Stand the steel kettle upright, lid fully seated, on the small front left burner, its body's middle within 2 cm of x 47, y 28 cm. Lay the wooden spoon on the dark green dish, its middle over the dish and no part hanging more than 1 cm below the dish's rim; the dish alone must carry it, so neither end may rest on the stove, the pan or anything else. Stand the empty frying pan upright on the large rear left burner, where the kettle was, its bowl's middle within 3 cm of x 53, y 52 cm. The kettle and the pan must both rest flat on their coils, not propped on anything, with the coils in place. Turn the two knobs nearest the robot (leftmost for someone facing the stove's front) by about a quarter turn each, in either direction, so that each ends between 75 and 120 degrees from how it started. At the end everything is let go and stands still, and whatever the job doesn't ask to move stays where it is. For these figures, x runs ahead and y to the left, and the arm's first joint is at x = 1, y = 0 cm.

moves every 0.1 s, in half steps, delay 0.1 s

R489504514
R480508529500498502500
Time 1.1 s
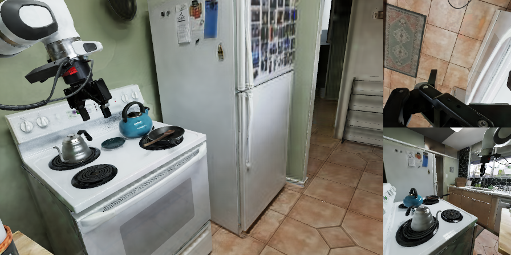C522 R429559413521598497413520544088e357482310

R458516559502496502500
R440522584503494505500
R418528614503492507495
R405532636502490509495
R396534650502490511494
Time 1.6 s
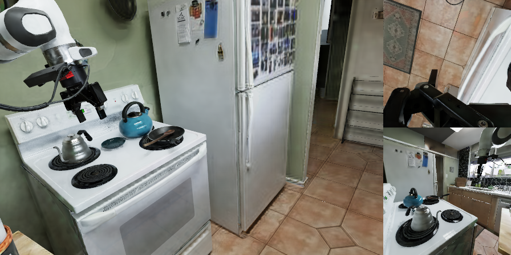C522 R420563424521598499411520540085e360480315

R395538656502490513500
R394540660500490512500
R394540660499490514500
R394540662499492514495
R392540664501492515495
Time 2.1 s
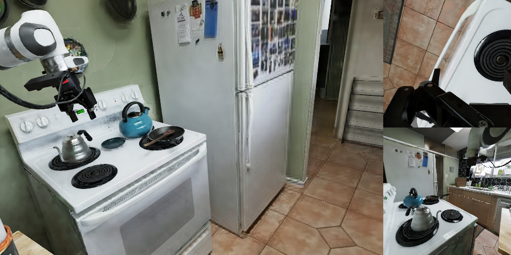C522 R400570450518598502407516532080e368473334

R392540664501492515493
R392540664500490512500
R395540665500490510500
R399542665500490508500
R399542667500490508500
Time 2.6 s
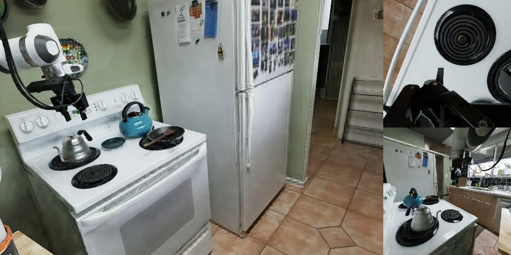C522 R379578476510599504404509525073e377474360

R399544667500490508500
R399544669500490508493
R399544667500490508493
R404542660499490506492
R408540653497492505500
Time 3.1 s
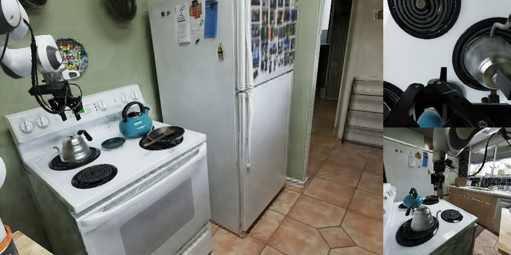C522 R359586504504600508401503517065e383484386

R425534632497494504500
R440528614498496502500
R459520592498498500500
R471514574498498500500
R486506550
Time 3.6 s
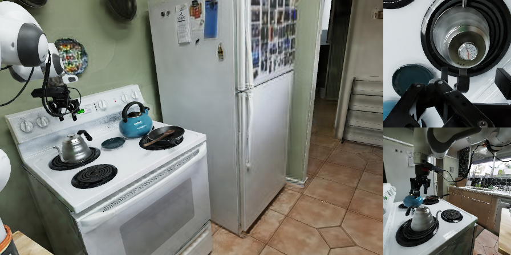C522 R345592524499600508401498511063e381500405

R498500532
R507496518497500493500
R510494510497500493500
R511492506497500493500
R509494504497500493500
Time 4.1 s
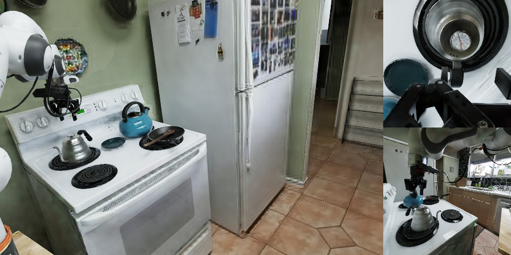C522 R343593528498600507401497512063e380506410

R507496504
R504500503
hold
hold
hold
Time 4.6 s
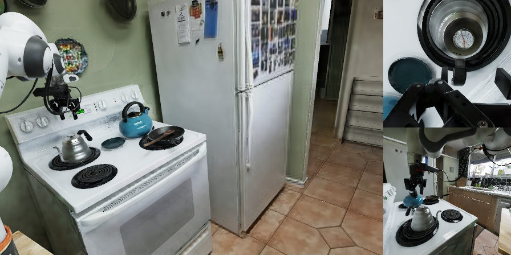C522 R343592529501600506401500511063e379507411

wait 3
R502520511
R506542522
R508568532502502500500
R506586542
R503590547504504503500
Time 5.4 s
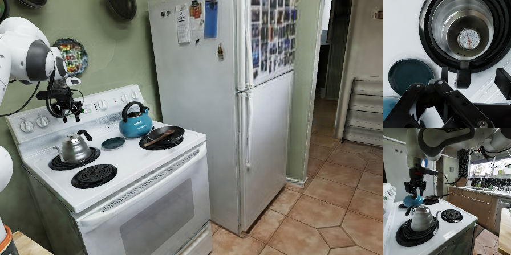C522 R345598530502600505401501512063e379510413

R497568544
R496558538505502503500
R494546529505502503500
R495540524
R496534522
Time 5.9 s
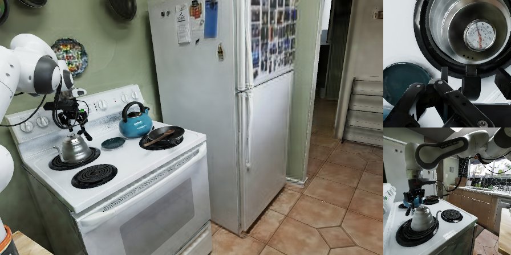C522 R346611534502600504401501513063e378520418

R496530520
R496526518
R496522518
R497520516
R497520516
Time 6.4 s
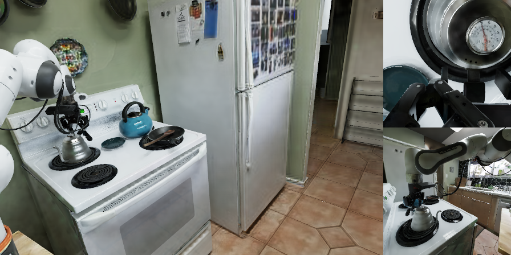C522 R346617535502600504401501513063e377523419

R497520516
R497516516
R495510513
R495506513
R495502513
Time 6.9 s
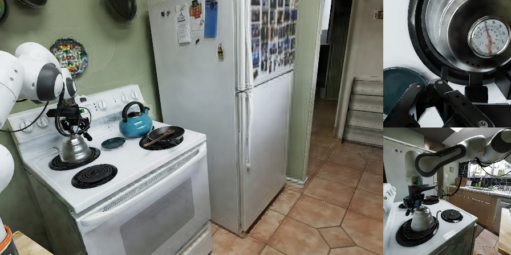C522 R346619535501600504401501513063e377525420

R497500514
R498502512
R498502510
R499504506
hold
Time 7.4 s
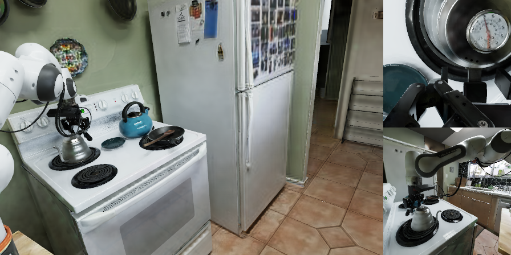C522 R346619537501600506401500513063e377525420

hold
hold
hold
hold
R500498498500500500460
R500498498500502500460
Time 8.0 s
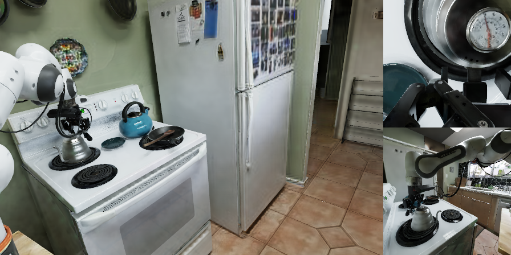C522 R346620537501600507401500513061e377525420

R500498498500500500460
R500498498500500500460
R500498498500500500460
R500498498500500500467
R501498496498500500472
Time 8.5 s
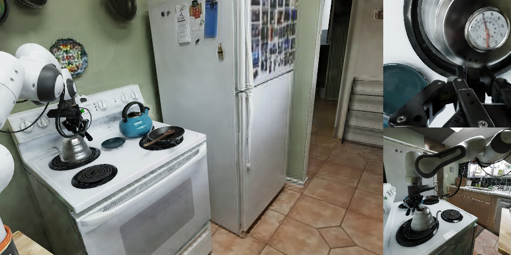C522 R346620537501600507401500514028e377525420

R501498496498500500472
R501498496498500500472
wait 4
R501482496
R501464496
R501450496
R498436498
R498442500
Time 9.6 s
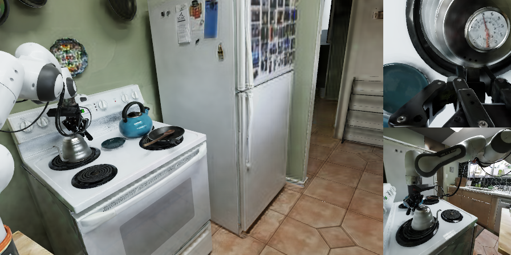C522 R346618537501600506401500514028e377525420

R496456497
R495470497
R493480496
R493484496
R493484496
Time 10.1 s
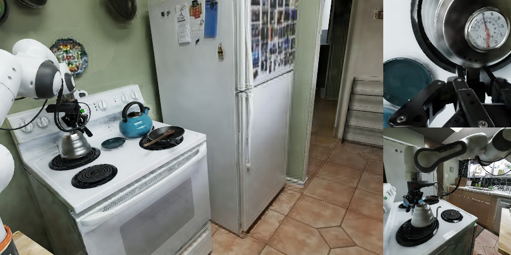C522 R346613537502600507401501514028e377523419

R495484497
R495486497
R495490497
R496496499
hold
hold
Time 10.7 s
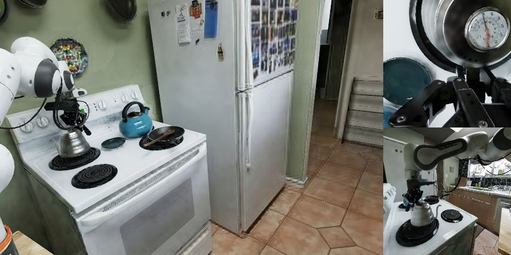C522 R345611537501600506401500514028e377522419

R502504500
R502504500
R502504500
R502504500
R502504500
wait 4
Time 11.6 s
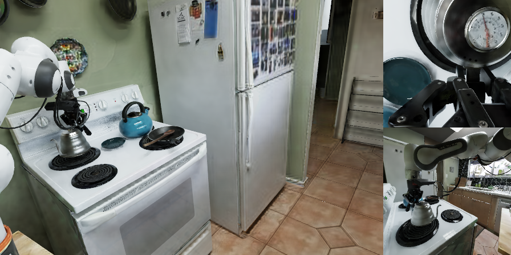C522 R346611537501600506401500514028e377521418

R514500482
R529498465
R550494445
R563488429
R570482414
R551480427
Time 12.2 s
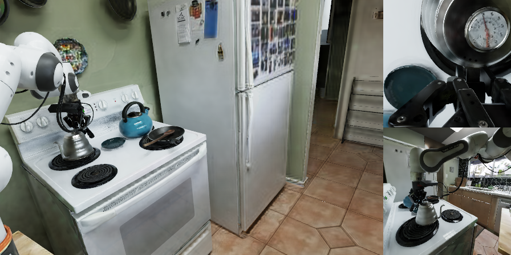C522 R352613532500600505401499514028e382516416

R548482422
R549484418
R554486413
R547486428
R552484425
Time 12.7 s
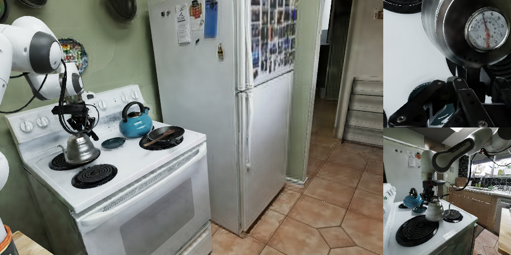C522 R362613520500600504401499514028e387504408

R552482423507500497490
R557482418506500499490
R544482431
R547482428
R549482428
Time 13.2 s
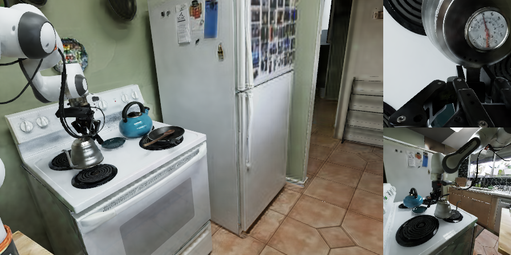C522 R373613509500600504401499515028e391495400

R549482428
R544482435505498497490
R535494448505498497490
R522502462507498497490
R514510472506498499490
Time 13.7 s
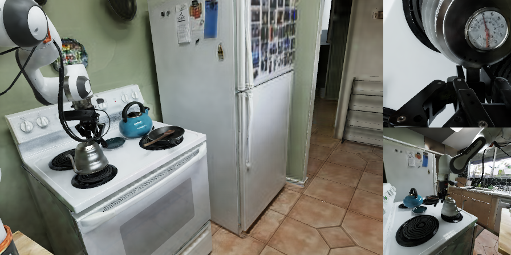C522 R381614498501600504401500515028e392489393

R510510480506498499490
R511506486506498499490
R512502490506500499490
R511500494507500497490
R511500494507500497490
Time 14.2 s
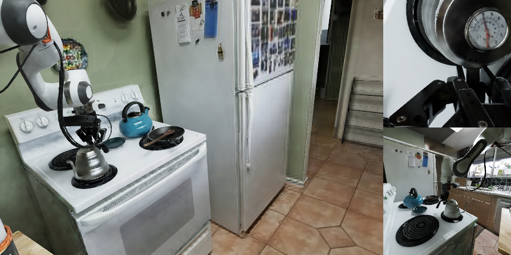C522 R383618494500600504401499514028e393488392

R511500494507498497490
R511498498507498497490
R511496498507498497490
R509498498505498497490
R509498498
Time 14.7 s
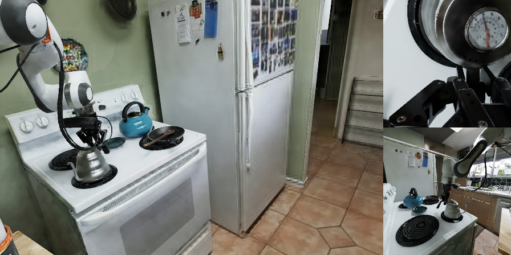C522 R384619493500600505401499515028e393488391

R509498498
R509498498
R508498500
R506498499
hold
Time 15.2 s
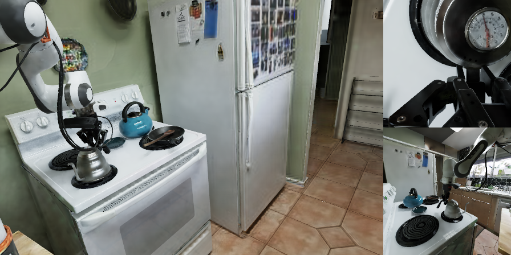C522 R385619493500600506401499514028e393488391

hold
hold
hold
hold
R497498504
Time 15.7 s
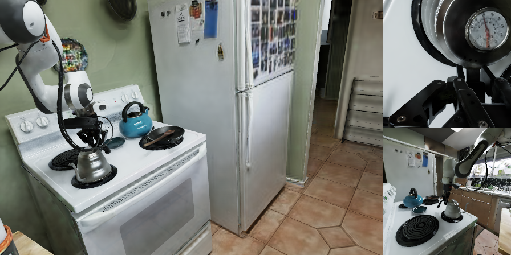C522 R385619492501600506401500513028e393488390

R497498504
R497498504
R497498504502502500526
R497498504502502500526
R500498502500502500526
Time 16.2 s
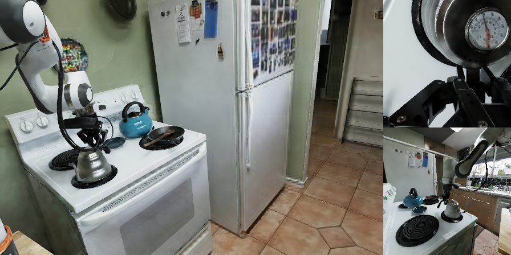C522 R385619493501600507401500513031e393487390

R498500498500502500519
R499504496498502502510
R499506496
R499508496
R499508496
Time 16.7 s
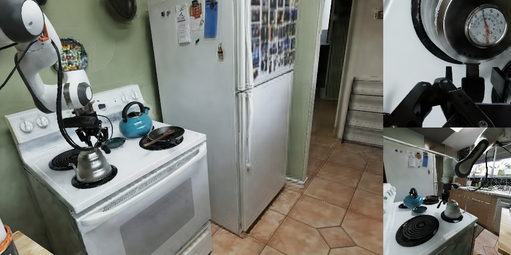C522 R385618493501600508401500514054e393487390

R499506496
R498506498
R498504500
hold
hold
hold
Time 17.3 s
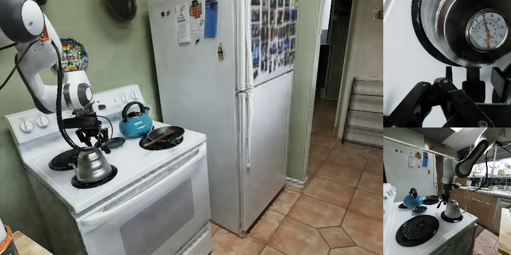C522 R385618492501600507401500514054e393487390

hold
R499498504
R499498504
R499498504
R499498504
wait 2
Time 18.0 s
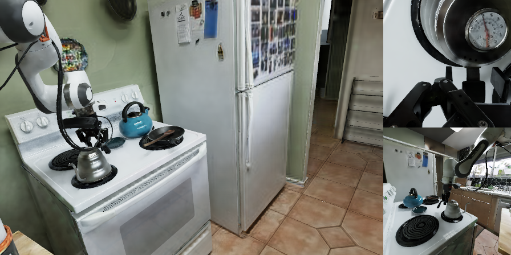C522 R385618493501600506401500515054e393487390

hold
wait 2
R500478500
R500456500
R530428514500502500500
R560408524498504498500
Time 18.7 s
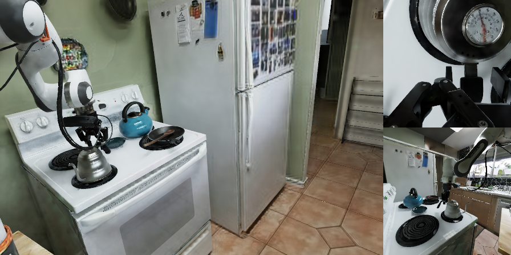C522 R385616494500600506401499515054e393487390

R602408541498508498500
R626418552496510499500
R641444561496512499500
R645466570496512501500
R643496580495512503500
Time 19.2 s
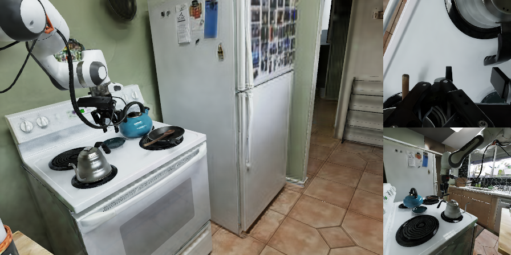C522 R405600501501600504402500522054e397488389

R640518585493512503500
R626532583493512503500
R613536578496510501500
R589532565496508501500
R571524553
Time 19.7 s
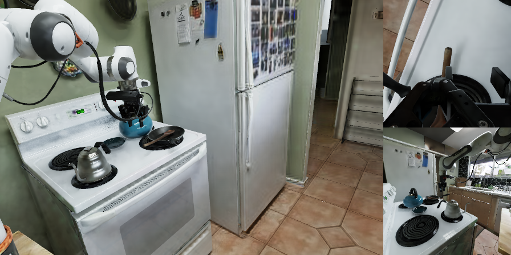C522 R429602513499600500405499530054e406499399

R545512538
R527504526
R515500515
R510498510
R507500507499498494500
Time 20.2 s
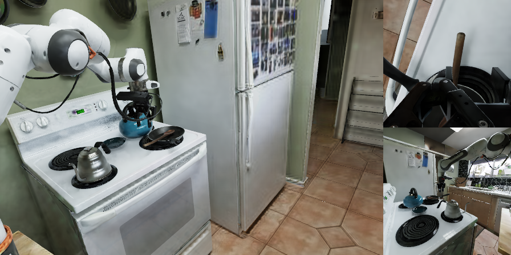C522 R435604518497600500405498532054e409507404

R507502506499498494500
R508504502
R508504500
R509502498
R506500499
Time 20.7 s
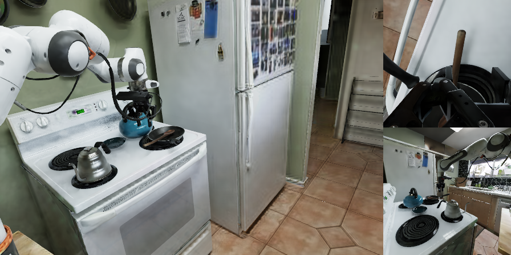C522 R436604519499600499405499531054e409508405

hold
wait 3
R504522509500504500500
R510542520500508500500
R518568532502510500500
R522586541502512500500
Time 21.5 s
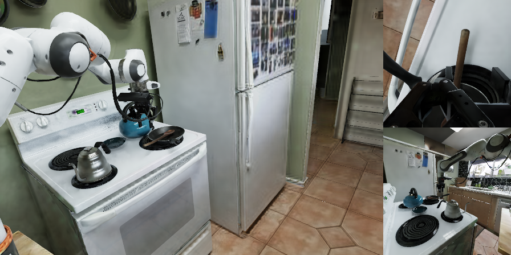C522 R437607519500600499405500532054e409510407

R523590546502512500500
R518568542504510499500
R513558537504508499500
R508548530506506499500
R507540524506506499500
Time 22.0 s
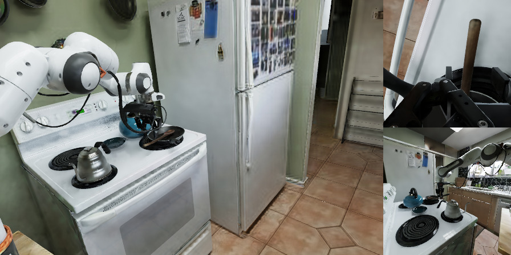C522 R440621523500600497407501536054e411521412

R506536520506504499500
R507530516504504499500
R507526516
R505522515504504499500
R505522515504504499500
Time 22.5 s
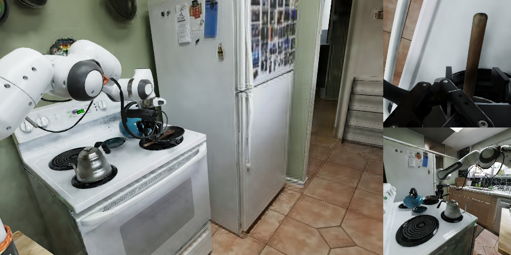C522 R440627524499600497407500537054e411526414

R505522513504504499500
R505522513504504499500
R505516513504504499500
R504510513506504499500
R504504511506504499500
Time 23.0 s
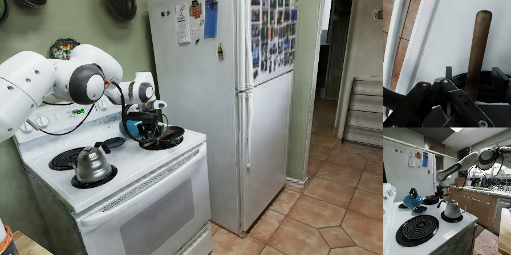C522 R440631525499600497407500537054e411528415

R504502511504504499500
R504500509
R503500507
R503502507
R501502504
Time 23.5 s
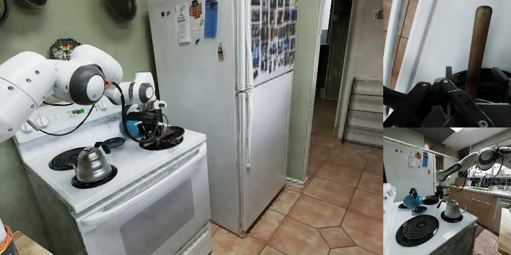C522 R441631526500600499407500538054e411529415

hold
hold
hold
hold
hold
R500500498500500500460
